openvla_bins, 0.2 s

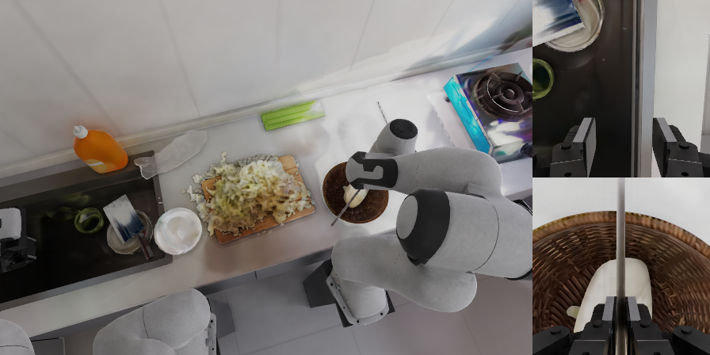R 348 2 1156, 1 38 92, 77 59 -25, 6. L -595 179 847, 0 38 92, 28 89 -37, 36. Camera 1372, 0 -38 -93

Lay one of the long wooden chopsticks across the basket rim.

128 128 128 128 128 128 1 128 128 128 128 128 128 109
